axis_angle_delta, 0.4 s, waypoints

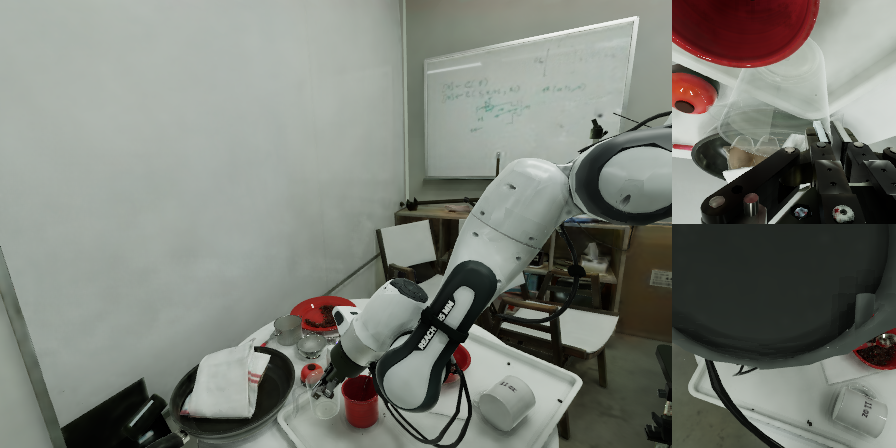R 796 97 113, 59 14 -79, -31 95 -6, 5. Camera 396 561 647, 55 -80 -24, -83 -55 -6

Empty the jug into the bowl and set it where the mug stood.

position: 1.3 0.9 -2.8; rotation: -0.31 -0.69 0.65 3.9; gripper: 0.0
